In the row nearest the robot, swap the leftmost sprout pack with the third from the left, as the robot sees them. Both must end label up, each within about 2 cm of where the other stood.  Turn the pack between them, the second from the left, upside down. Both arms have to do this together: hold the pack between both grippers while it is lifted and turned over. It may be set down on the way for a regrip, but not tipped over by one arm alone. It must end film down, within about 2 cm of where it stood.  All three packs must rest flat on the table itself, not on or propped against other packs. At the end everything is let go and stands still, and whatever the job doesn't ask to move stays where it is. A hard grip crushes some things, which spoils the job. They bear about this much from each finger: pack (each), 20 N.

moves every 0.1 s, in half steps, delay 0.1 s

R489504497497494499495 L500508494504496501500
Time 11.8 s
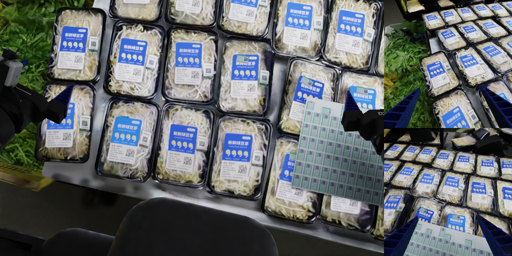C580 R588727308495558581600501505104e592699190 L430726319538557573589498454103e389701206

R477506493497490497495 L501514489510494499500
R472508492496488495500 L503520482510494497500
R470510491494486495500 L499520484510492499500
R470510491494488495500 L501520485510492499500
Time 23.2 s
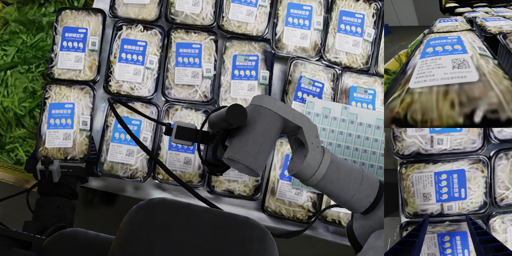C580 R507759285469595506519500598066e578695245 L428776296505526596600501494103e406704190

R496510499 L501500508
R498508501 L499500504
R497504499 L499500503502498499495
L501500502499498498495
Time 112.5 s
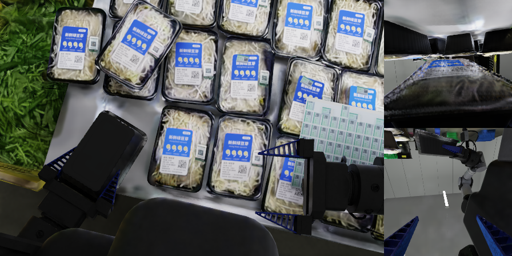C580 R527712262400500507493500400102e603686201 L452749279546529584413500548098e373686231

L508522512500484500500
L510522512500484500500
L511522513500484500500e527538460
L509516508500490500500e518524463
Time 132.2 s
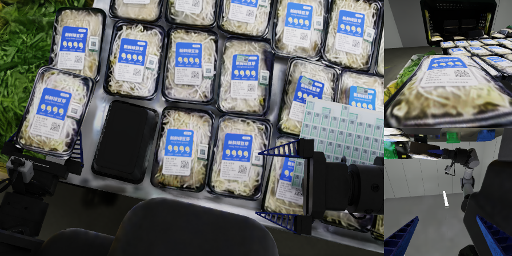C580 R527712262400500507493500400103e602687200 L428745297526508596596500474099e372684226

L476506483500494500500
L483512486500494500500
L486518490
L488524489500496500500
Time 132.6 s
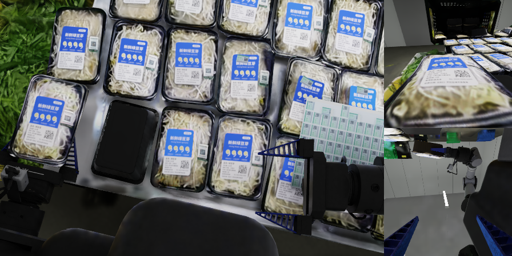C580 R527712262400500507493500400103e602687200 L424749294523509597597500477099e373685221

L489524491e511514469
L491522490500496500500e512514465
L482522491499494503500
L490514495
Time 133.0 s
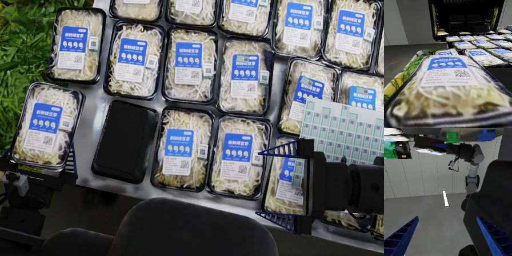C580 R527712262400500507493500400103e602687200 L422754291520510597598500480099e375688217

L497516499
L501522502500498500500
L501526504e517520482
L501528504498498501500e517520480
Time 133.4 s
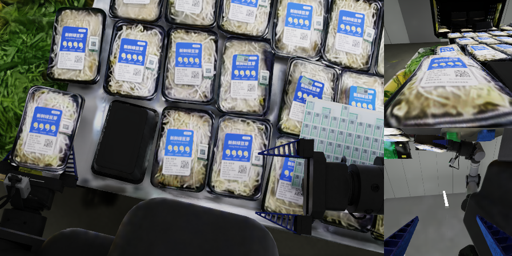C580 R527712262400500507493500400103e602687200 L422758291520511597598500480099e377691215

L496528501
L498526501498496501500
L501514502
L504514505497500499500
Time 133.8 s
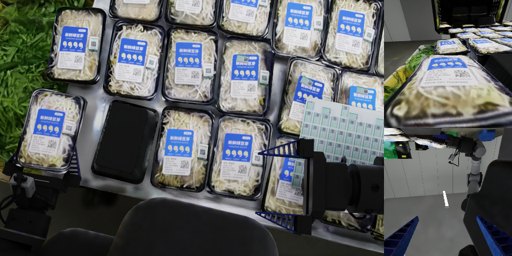C580 R527712262400500507493500400103e602687200 L422764291517513598598501482099e380694213

L507518508498500501500
L509520508496498501500
L508518506
L506514506497500499500
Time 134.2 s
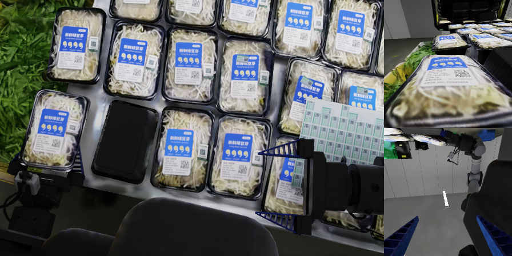C580 R527712262400500507493500400103e602687200 L423768292517515597599501483099e382696213

L504514505496500501500
L506514505
L508512506496500499500
L506510506
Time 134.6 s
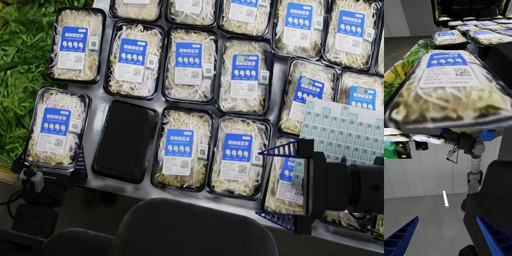C580 R527712262400500507493500400103e602687200 L424771293517518597599500483099e383697214

L506506506496500501500e504502492
L506506506e504502492
L506506505497498499500
L506508505496500499500
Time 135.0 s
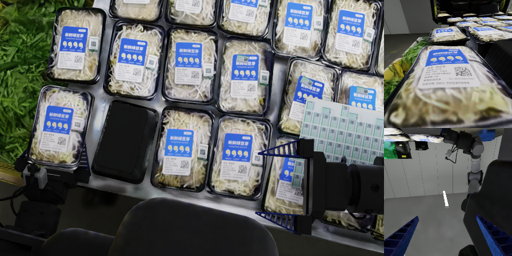C580 R527712262400500507493500400103e602687200 L425772294516520597599500483099e383698213

L506506506
L504502505
L504504505498500501500
L504508505496500501500
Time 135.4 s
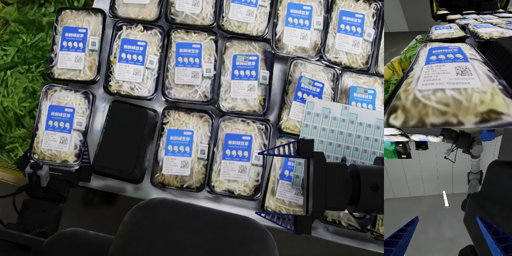C580 R527712262400500507493500400103e602687200 L426774294517523596599501483099e383698214

L504508505496500501500
L506508505
L506506505496498499500
L503506503
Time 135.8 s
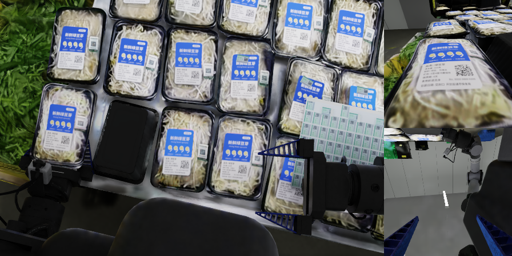C580 R527712262400500507493500400103e602687200 L427776295516526595599501483099e384699214

hold
hold
L500500500500500500514
L500500500500500500505
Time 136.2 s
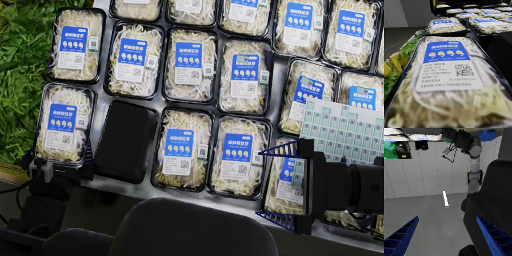C580 R527712262400500507493500400103e602687200 L427776295516526595599500483099e384699214

hold
hold
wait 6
L498498488
L497498476
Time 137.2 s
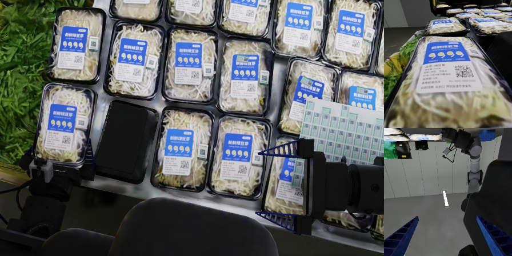C580 R527712262400500507493500400103e602687200 L426775295516526595599500484103e384698213

L494500468
L495500470
L495500470
L494500468
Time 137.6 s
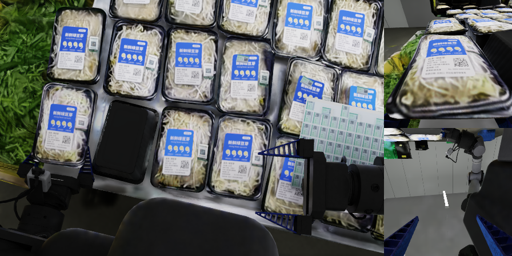C580 R527712262400500507493500400103e602687200 L426775289516526595599500484103e383697211

L492502469
L492502469
L492500469
L494500468
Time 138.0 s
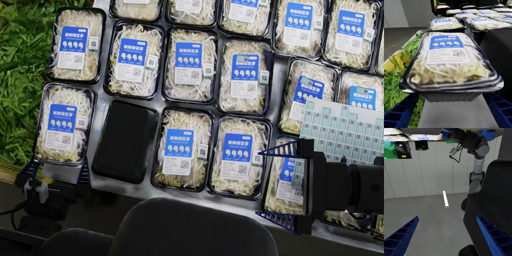C580 R527712262400500507493500400103e602687200 L425775283516526595599500484103e383696209

L495500470
L494498468
L494498468
L493498471
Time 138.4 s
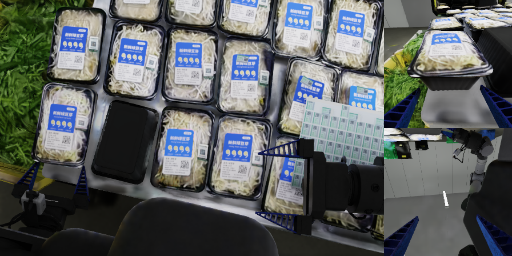C580 R527712262400500507493500400103e602687200 L424774278516526595599500484103e383695206

L493498473
L495500477e502494480
L491474459e492472469
L487448439
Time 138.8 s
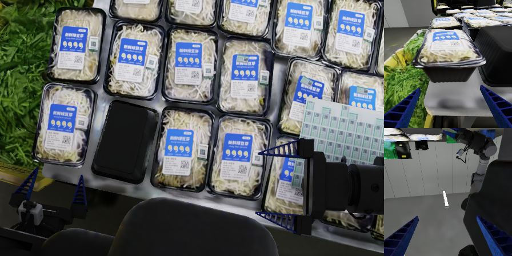C580 R527712262400500507493500400103e602687200 L423772272516526595599500483103e382692203

L490462457
L500490485
hold
hold
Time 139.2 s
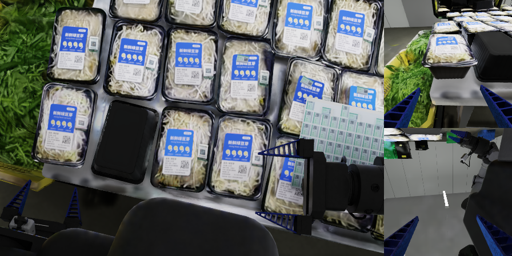C580 R527712262400500507493500400103e602687200 L422767266516526595599500483103e381688200

hold
hold
hold
hold
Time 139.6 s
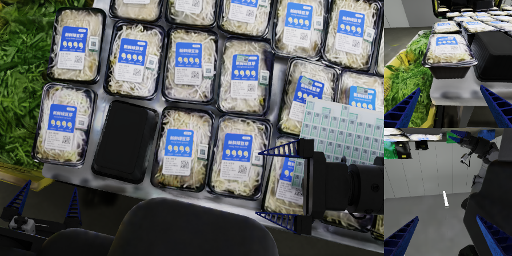C580 R527712262400500507493500400103e602687200 L422767266516526595599500483103e381688200

hold
hold
hold
hold
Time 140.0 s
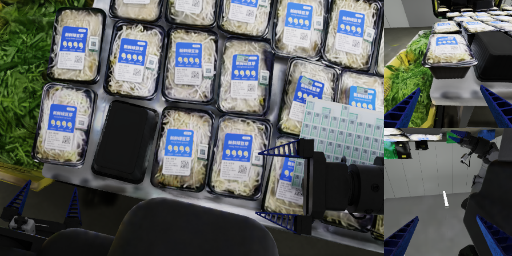C580 R527712262400500507493500400103e602687200 L422767266516526595599500483103e381688200

hold
hold
hold
hold
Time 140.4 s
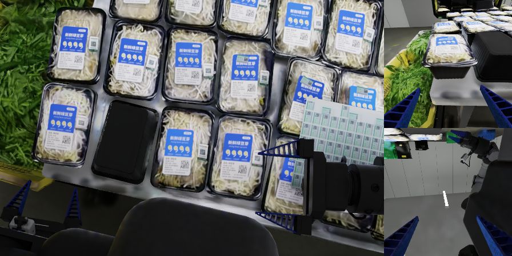C580 R527712262400500507493500400103e602687200 L422767266516526595599500483103e381688200

done
